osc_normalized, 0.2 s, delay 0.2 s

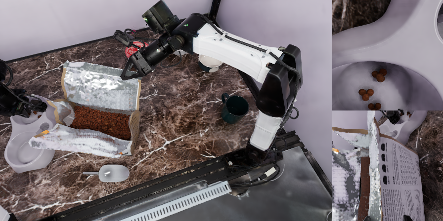R 321 -47 260, -4 85 -52, 65 -38 -66, 31. L 422 351 52, -9 -5 -99, -91 40 6, 18. Camera -72 -34 790, 41 -15 -90, -32 -95 1

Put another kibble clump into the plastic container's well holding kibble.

[0.000, 0.000, 0.000, 0.000, 0.000, 0.000, 0.34, 0.012, -0.005, -0.070, -0.003, -0.004, 0.000, 0.67]
